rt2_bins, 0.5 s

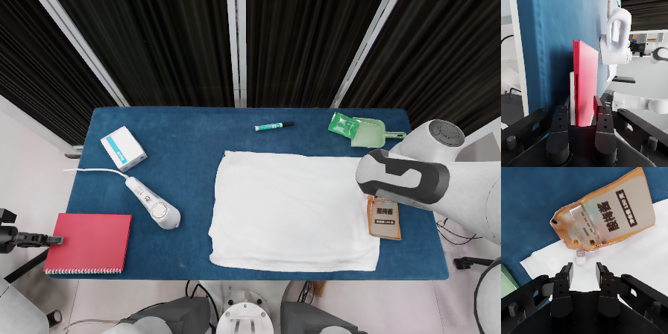R 470 -379 75, 1 0 -100, -89 46 -1, 34. L 255 560 41, 6 -93 -36, 3 -36 93, 30. Camera 189 -5 858, 38 1 -93, 5 -100 1

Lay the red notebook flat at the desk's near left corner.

0 128 128 110 128 128 128 154 126 150 125 141 129 127 164
